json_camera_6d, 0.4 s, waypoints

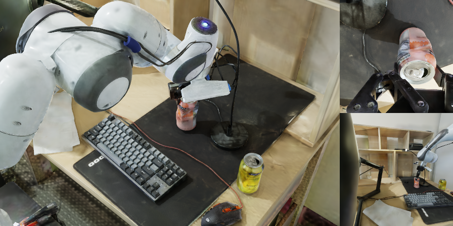R 57 -41 1323, -7 53 85, -97 16 -18, 64. Camera 995, 0 -73 -69
{"arm": {"position": [0.057, -0.041, 1.323], "rotation": [0.233, 0.835, -0.499, -0.970, 0.160, -0.185], "gripper": 0.064}}

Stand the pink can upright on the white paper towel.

{"arm": {"position": [0.035, -0.088, 1.278], "rotation": [0.231, 0.832, -0.504, -0.970, 0.159, -0.182], "gripper": 0.063}}
